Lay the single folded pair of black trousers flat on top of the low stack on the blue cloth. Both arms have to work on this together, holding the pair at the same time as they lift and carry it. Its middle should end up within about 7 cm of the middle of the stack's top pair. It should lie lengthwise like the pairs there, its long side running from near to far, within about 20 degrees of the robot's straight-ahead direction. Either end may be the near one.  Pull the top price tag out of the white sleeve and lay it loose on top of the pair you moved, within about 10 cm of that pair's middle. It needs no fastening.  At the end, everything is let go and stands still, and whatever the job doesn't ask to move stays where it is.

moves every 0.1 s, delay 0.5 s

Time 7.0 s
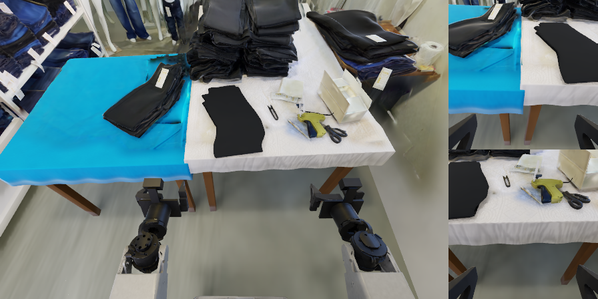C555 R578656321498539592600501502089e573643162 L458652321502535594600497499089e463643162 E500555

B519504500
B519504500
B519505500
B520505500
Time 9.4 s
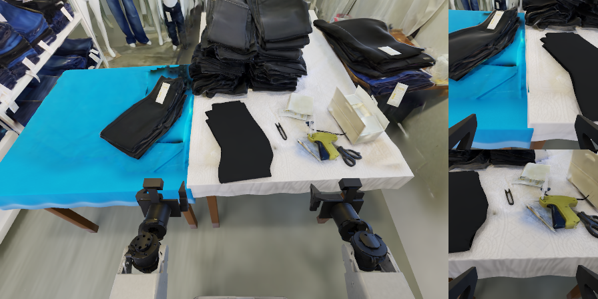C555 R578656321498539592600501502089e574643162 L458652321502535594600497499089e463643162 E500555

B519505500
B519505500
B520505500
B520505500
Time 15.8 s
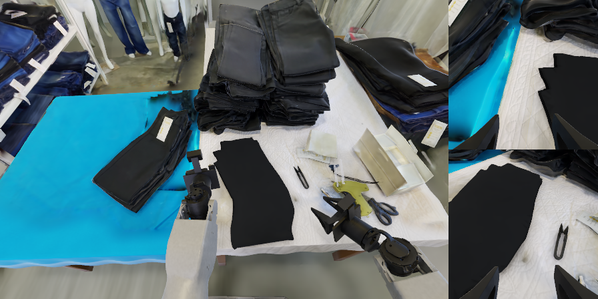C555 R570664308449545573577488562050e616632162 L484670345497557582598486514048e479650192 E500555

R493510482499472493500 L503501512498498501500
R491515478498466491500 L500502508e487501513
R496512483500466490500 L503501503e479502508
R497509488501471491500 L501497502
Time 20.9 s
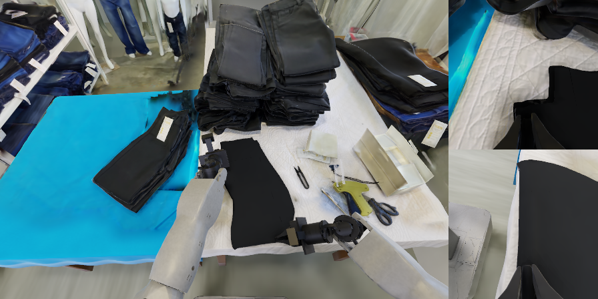C555 R541690289425566501486483598009e634632195 L490689372499565576597484516010e463651225 E500555

R473466499 L475442500503501500491e480497507
R455473506501504500492 L458447506503502500491e463495512
R440477511502505500492 L440452511503502502491
R432481514502506501492 L430459514503502503491
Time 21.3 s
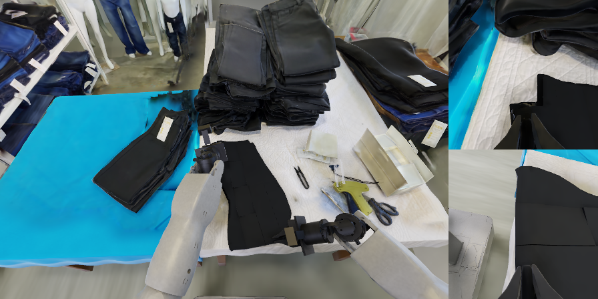C555 R537679286424565500486483598009e635631194 L488674369499567574597484516009e463651224 E500555

R433483516502506501492 L434462514504502502491e438485515
R440486513501505500492 L444466513504503502491e435482513
R447489513502505500492 L443466512503502502491e436479512
R465491512502504500492 L452470511503501502491e446480510
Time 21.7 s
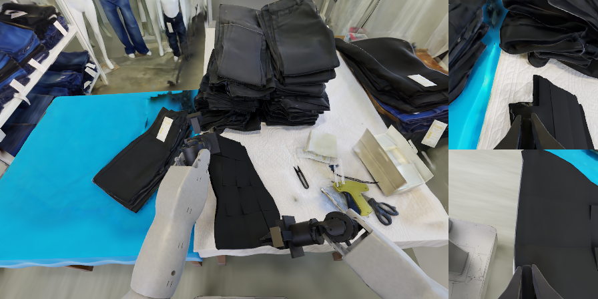C555 R523669283425566499487486598009e630635197 L481657367505568573597480511010e456651225 E500555

R479493512501504500492 L464474510504500502491e457482508
R495497510500503499492 L482481507504500502491
R501499508 L493487505503500501491
R504500506 L498489504
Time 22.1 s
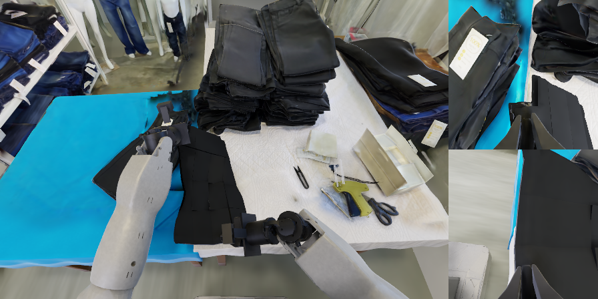C555 R496664284424565504492485599009e611645203 L461649370508568573598480507009e438647229 E500555

R505500505 L498489504
R505500505 L497489505503499501491
R504501504 L496489505503499501491
R504500504 L497490504
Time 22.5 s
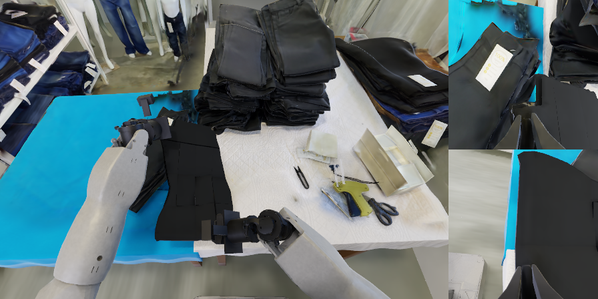C555 R487662286423564506494484599009e603648206 L449645372508567574598482505010e423642231 E500555

R503500503 L497492503
R502500502 L497494502
L497496501
L498497500
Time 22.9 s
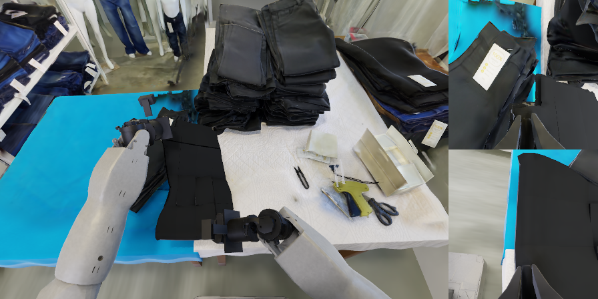C555 R487662286424564506495484599009e603648206 L450645372509567574598482505010e424642231 E500555

L499498500
L499498500
hold
hold
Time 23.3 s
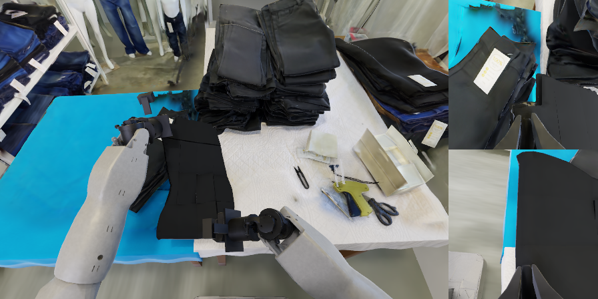C555 R487662287424565507495484599009e603648207 L450643373508566575598482505010e424642231 E500555

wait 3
B501505500
B501510500
B501515500
B501518500
B501520500
B501520500
B501520500
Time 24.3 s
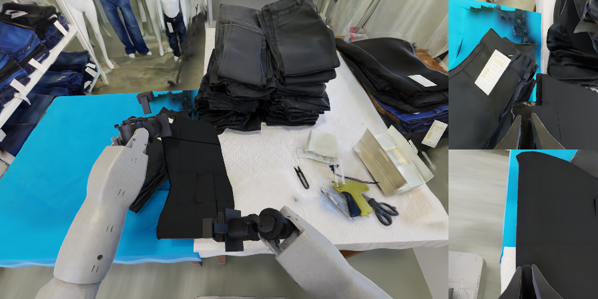C555 R488663287424565507495484599009e603648207 L450642373508566575598482505010e423642231 E500555

B501520500
R500498500 B501520500
B501520500
B501520500
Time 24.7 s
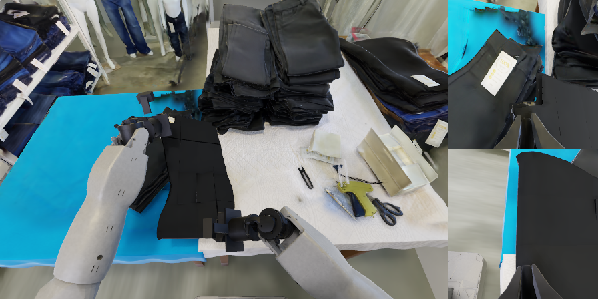C555 R488663287424565507495484599009e603648207 L450642373508566575598482505010e423642231 E500555

B501520500
B501520500
B501520500
B501520500
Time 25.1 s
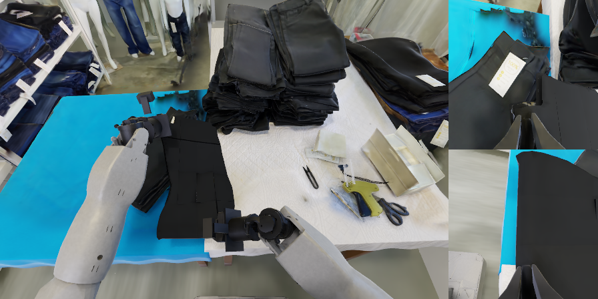C555 R488663287424565507495484599009e603648207 L450642373508565575598482505010e423642231 E500555

B501520500
B501520500
B501520500
B501520500
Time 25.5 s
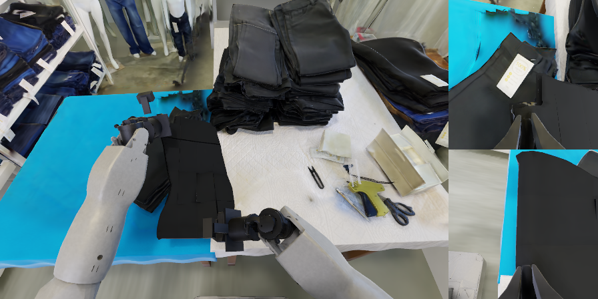C555 R488663287424565507495484599009e603648207 L450642373508565575598482505009e423642231 E500555

B501520500
B501520500
B501520500
B501520500
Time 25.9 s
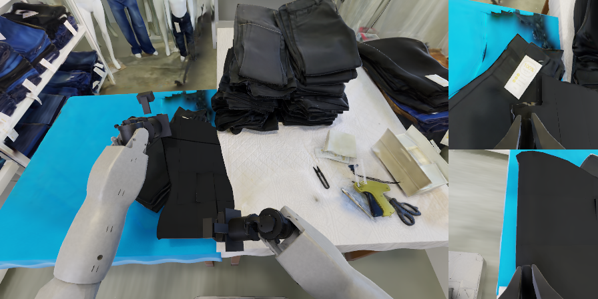C555 R488663287424565507495484599009e603648207 L450642373508566575598482505009e423642231 E500555

B501520500
B501520500
B501520500
B501520500
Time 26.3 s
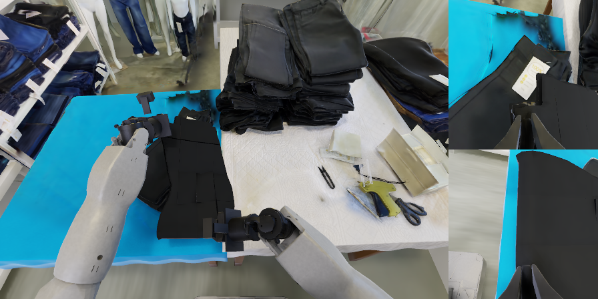C555 R488663287424565507495484599009e603648207 L450642373508566575598482505009e423642231 E500555

B501520500
B501520500
B501520500
B501520500
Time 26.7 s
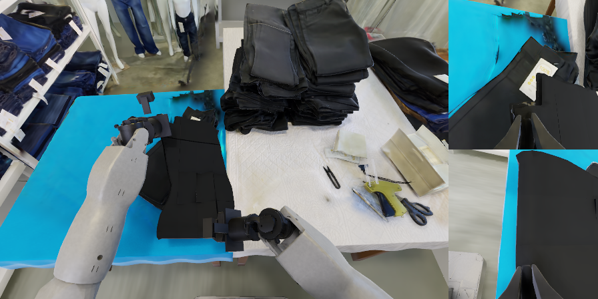C555 R488663287424565507495484599009e603648207 L450642373508566575598482505009e423642231 E500555

B501515500
B501510500
B501506500
hold
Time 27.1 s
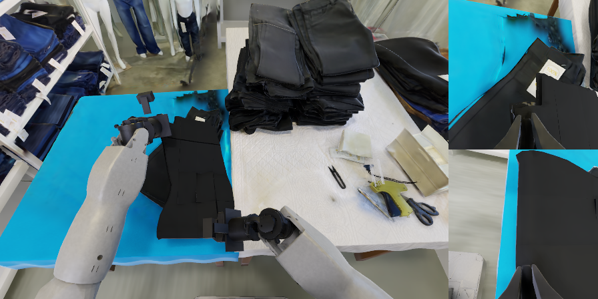C555 R488663287424565507495484599009e603648207 L450642373508566575598482505009e424642231 E500555

hold
hold
R496498506500501500492 L501498507500501500491
R492497511500503500492 L501498514500502500491
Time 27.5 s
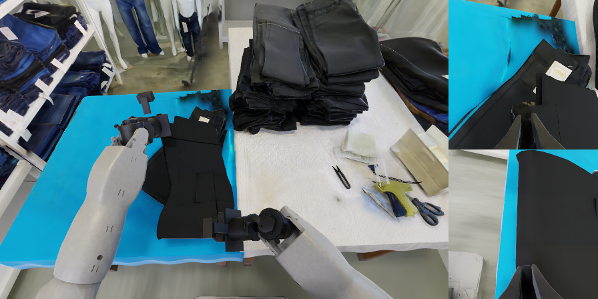C555 R488663287424565507495484599009e603648207 L449642373508566575598482505009e424642231 E500555

R481493525501507500492 L504493532500507500491e473476532
R471489537501510501492 L503487547500510500491e464464547
R462484551502513501492 L498481564501513501491e463452562
R457482556502514501492 L493477577502513501491e471445573
R456480558503515501492 L500478585501516501491e479438580
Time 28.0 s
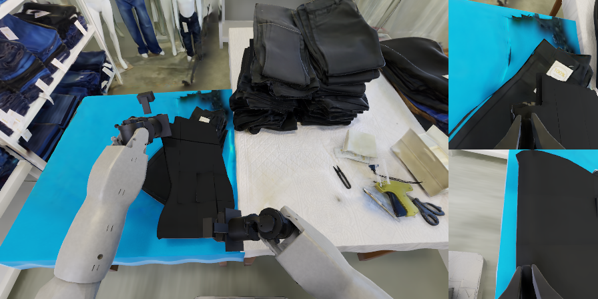C555 R488663288425565507496484599009e602648208 L450643374509566575598482504009e423641233 E500555

R456480556502514502492e433499524 L504481591500519500491e488430587
R464490543501511501492e443497514 L501491588500517500491e495433582
R470498534501509502492e453496508 L497498586500516500491e501434579
R480515520501505501492 L492517573501513501491e506446565
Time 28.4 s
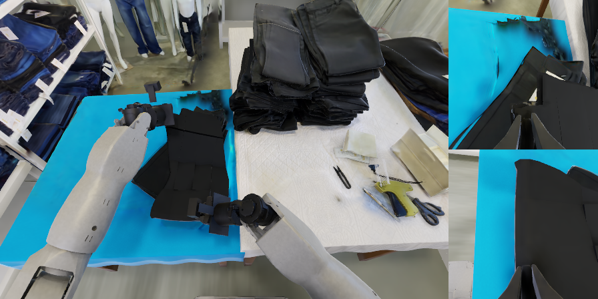C555 R478662302428567517510485598009e589651214 L452643387517566573598482494010e415632246 E500555

R488526507 L489535559501510501491e510460551
R491532503 L482547544500507501491e512471538
R489532502 L477551529500503501491e514483525
R485528501 L479547516e514494515
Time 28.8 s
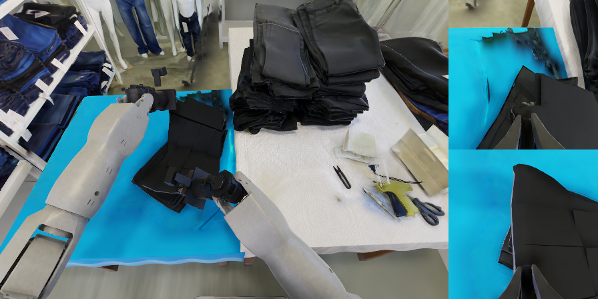C555 R464659321432567530526484595009e569651223 L455642403526566570596481482010e412622261 E500555

R482523500 L486539507
R486520498 L496531504
R489518495e501499501 L500528503
R492514496e506499503 L505523501
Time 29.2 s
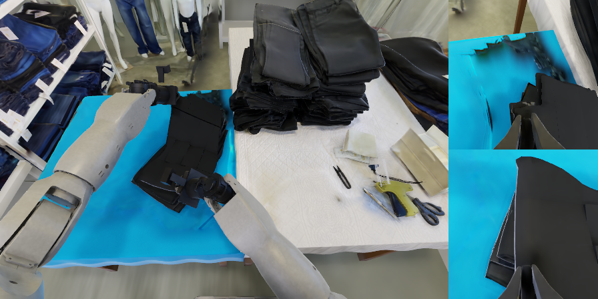C555 R461670325433567533529482594009e562651222 L452654418532566568594482472010e414613273 E500555

R494512496 L507520499
R497506497 L508512498
R496500498 L508506498
R496498498 L508503498
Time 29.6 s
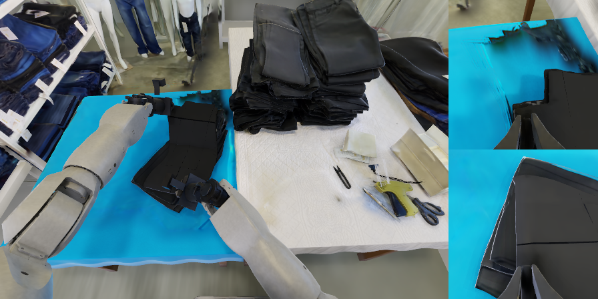C555 R458680327434567535531482593009e559651221 L444670421531566569595484473010e419612277 E500555

R495497498 L508503498
R495497498 L507502498
R495497498 L507502498
R496498498 L506501498
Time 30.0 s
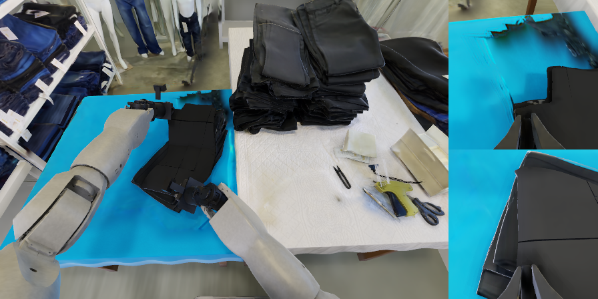C555 R457685326434567534531483594009e560651222 L443675421530565569595485473009e422613278 E500555

R497498498 L505500499
R498498499 L504500499
R498498499 L504500499
R499498499 L503499499
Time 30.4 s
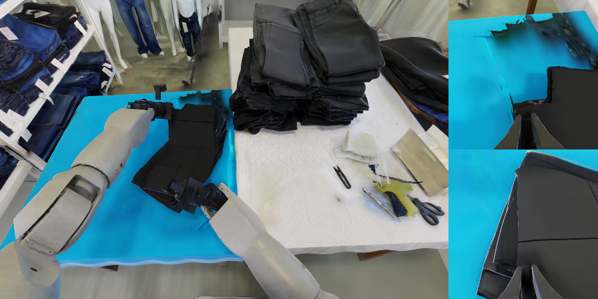C555 R457685326434567534531483594009e560651222 L443675421530566569595485473009e422613278 E500555

R499498499 L503499499
R499498499 L503500499
R498498499 L502499499
R499499499 L502499500
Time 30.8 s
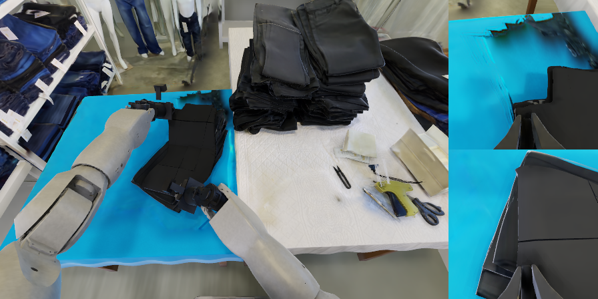C555 R457685326433566534530482594009e560651222 L444676421530566569595484473009e422613278 E500555

hold
R499498499
R499498499
hold
hold
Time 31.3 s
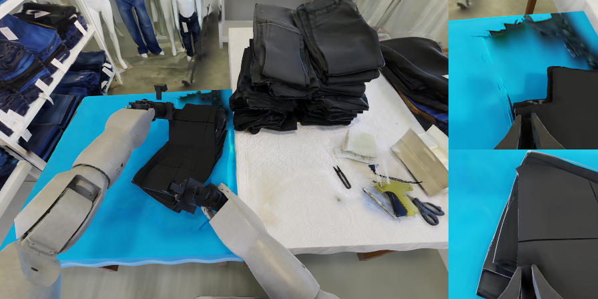C555 R457685326433566534530482594009e560651222 L444675421531565569595484473009e422613278 E500555

R499498500500500500534 L500499499499500500534
R500499500500500500534 L499499499499500500533
R502499502501501500527 L498499500500500500526
R506500507501503499507 L490499501501498502507
R506500506 L488498501
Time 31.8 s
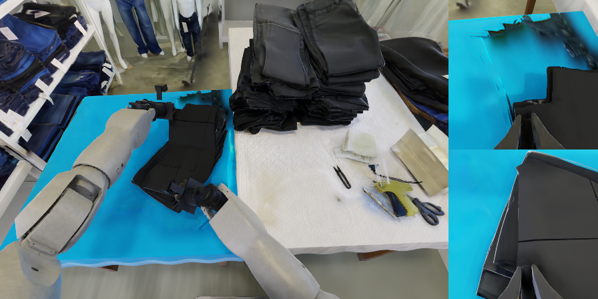C555 R457685326433566534530482594009e560651222 L445675421531565569595484473009e422613278 E500555

R503500503 L490499500
L492499500
L496499500
hold
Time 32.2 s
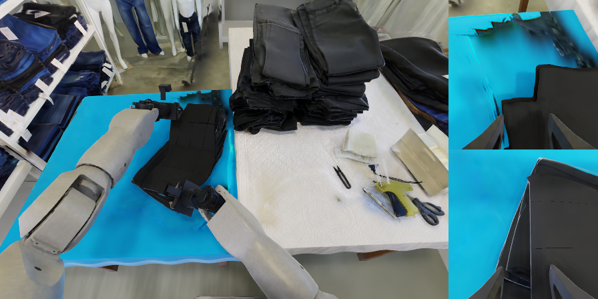C555 R454685324431565532528483595041e560651222 L449676421534565568594481471041e423613279 E500555

R503493499 L500492497
R505487497 L500487494
R512472493 L503474483500502500500
R519462489 L505468473499503501500
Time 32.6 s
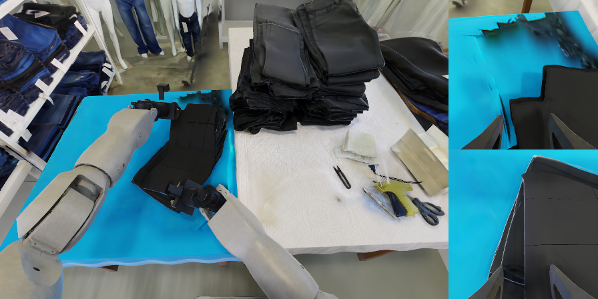C555 R455685325432566533529483594041e560651222 L447675421532565568594482472041e423613278 E500555

R538463485e538502491 L522473463499510503525
R551470481e547502485 L536481460500515504525
R565485478 L550489458499519505514
R569496477 L558493457499522506500
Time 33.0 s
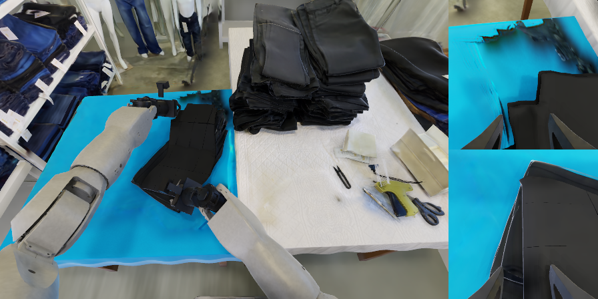C555 R455681324432565534530483594041e561651221 L448670420532565569595483472041e419613276 E500555

R568500473 L560493459499523506500
R567499473 L557490461500522506500
R567496473 L556487464501521506500
R567497474e548485462 L555483465501521506500
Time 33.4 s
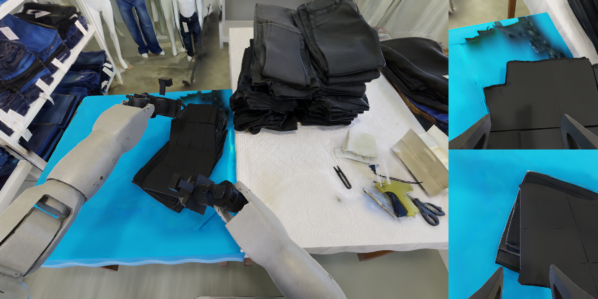C555 R470666319432564534530482594041e573652217 L457660407539566564590486459065e409613268 E500555

R565498473498498499500e547482462 L556487468501521506500
R563499472497497499500 L559491469500521506500
R564498472498497499500 L564497472500521507500
R565499473498497499500 L568499475500520507500
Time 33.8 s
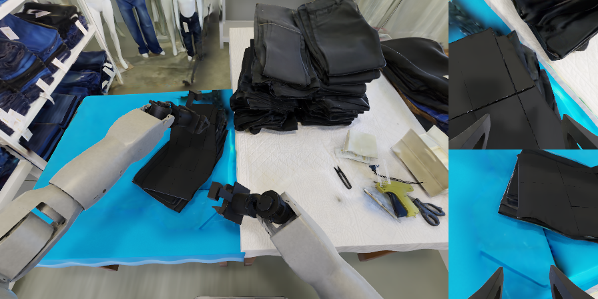C555 R496663311432565535531482593041e594650205 L482661389551571548574492433065e405612267 E500555

R565500472497497499500 L573502480499520507500
R563500470496497499500 L573506484499520507500
R563500471495497499500 L571511492500519508500
R563501471495496499500 L570514494500518508500
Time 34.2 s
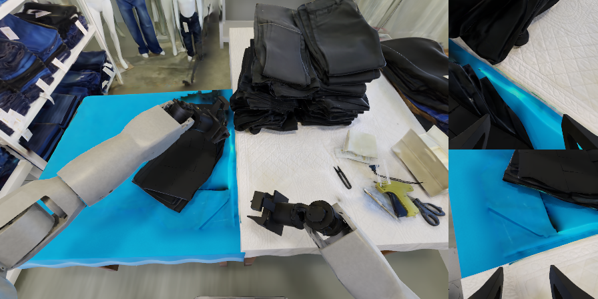C555 R522661303432565533530484594041e612643192 L502659375556576532552497415065e407608272 E500555

R562501473495496498500 L571517496499517509500
R537502480496497499500 L549509497499511506500e549491522
R538503480496497499500 L554512496500513507500e558490521
R549499479496496500500 L558516495500513506500
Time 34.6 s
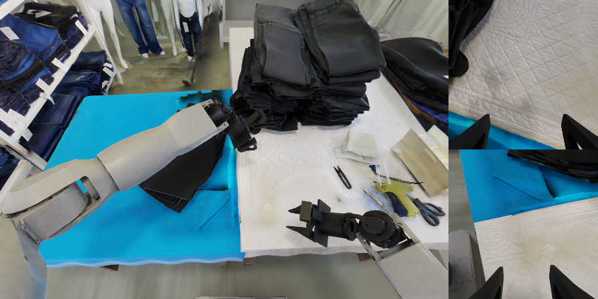C555 R549659295431566530528486595041e629632179 L528664366554583514526499404065e421606283 E500555

R565500475495497499500 L562521496499513507500e575493513
R566503474494497499500 L562520494499510505500e574497506
R561501473494497500500 L562520492500508503500e572500500
R554502476495497500500 L550516492500505502500e557502497
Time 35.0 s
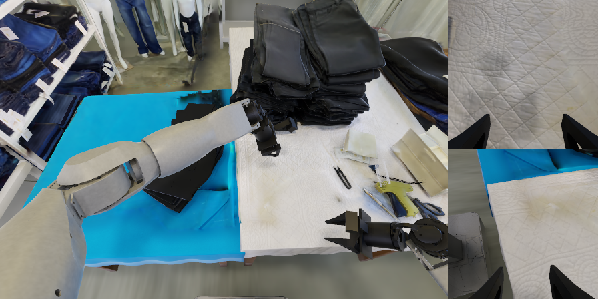C555 R570659287431568524525490596041e640619169 L548670364547588503508499400065e441603293 E500555

R548502479495497500500e491499487 L537513493e542502495
R533501486497498500500e485510492 L519506494
R520498496 L504503496
R507499497 L495504500
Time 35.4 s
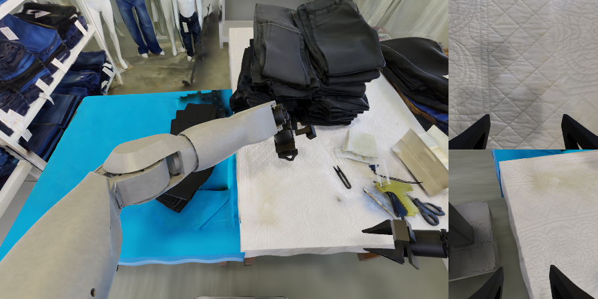C555 R592657281430569520522494597041e645610163 L562677363542591498498499400065e458602297 E500555

R502499498 L495503501
L497502500
hold
hold
